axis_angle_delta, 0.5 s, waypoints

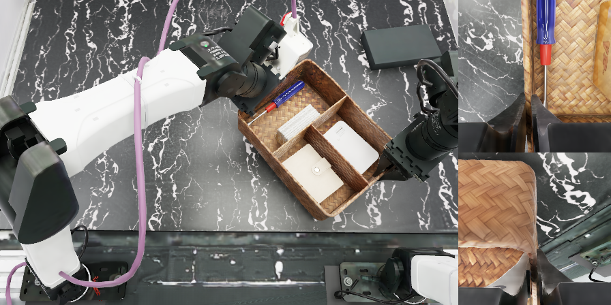R 189 -276 108, 4 3 -100, -77 -64 -5, 4. L 335 -45 117, 39 -42 -82, -77 -63 -5, 4. Camera -4 -1 700, 36 1 -93, 0 -100 -1

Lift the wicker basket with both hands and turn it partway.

right position: -3.1 6.5 -0.9; rotation: 0.05 0.13 -0.99 19.7; gripper: 0.0
left position: 4.0 0.5 -1.1; rotation: 0.01 0.01 -1.00 19.2; gripper: 0.0
